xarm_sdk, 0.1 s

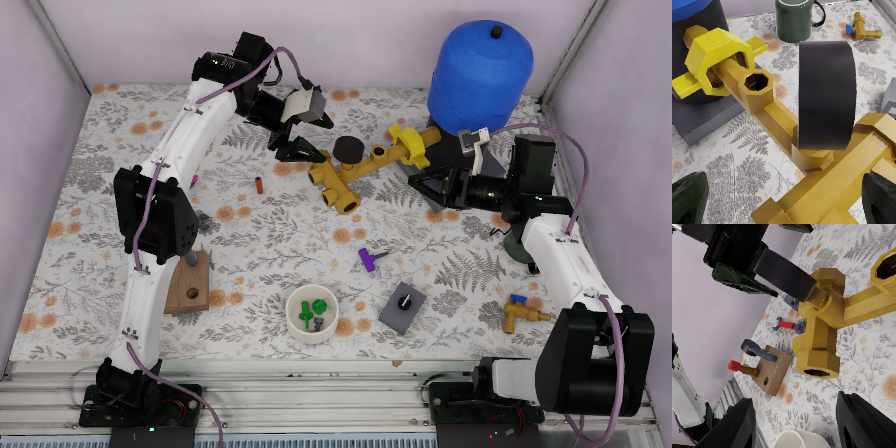R 321 -172 251, 37 89 -27, 48 -43 -77, 38. L 423 -9 231, -13 -86 -50, -98 18 -5, 75. Camera -161 4 956, 49 -4 -87, -1 -100 4
right.set_servo_cartesian([320.7, -171.8, 250.7, -109.4, -35.7, -11.1])
right.set_gripper_position(345)
left.set_servo_cartesian([423.1, -9.2, 231.2, -174.8, -59.9, -104.9])
left.set_gripper_position(681)

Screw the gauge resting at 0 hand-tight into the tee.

right.set_servo_cartesian([320.6, -171.7, 250.9, -109.4, -35.7, -11.1])
right.set_gripper_position(351)
left.set_servo_cartesian([428.1, -10.3, 251.4, -170.0, -61.5, -99.5])
left.set_gripper_position(692)
